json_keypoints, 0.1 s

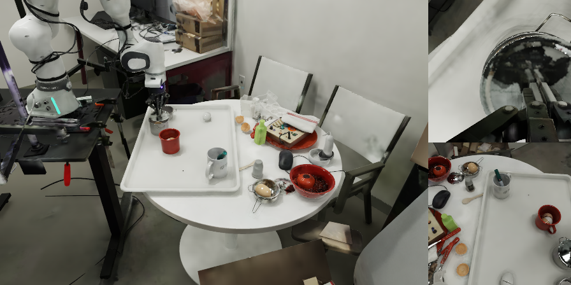R 411 41 104, -4 0 -100, 73 68 -3, 3. Camera 644 -1200 828, 2 81 -59, 100 -2 0
{"arm": {"points": [416.1, 41.0, 223.5, 402.9, 33.4, 103.9, 419.7, 49.2, 103.3]}}

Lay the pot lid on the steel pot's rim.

{"arm": {"points": [408.9, 40.5, 215.8, 399.9, 34.2, 95.9, 414.5, 47.9, 95.7]}}
